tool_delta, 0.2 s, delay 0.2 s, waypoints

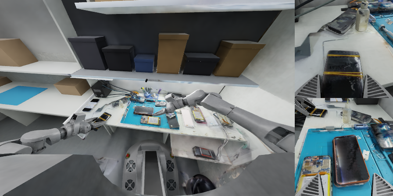R 65 539 453, -76 62 22, 25 -5 97, 90. L -386 578 379, 27 63 73, 93 4 -38, 77. Base. Camera 590, 0 66 75, 100 1 0

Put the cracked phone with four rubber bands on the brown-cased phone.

R480492472497499506501 L513499492499500499487 B500500499
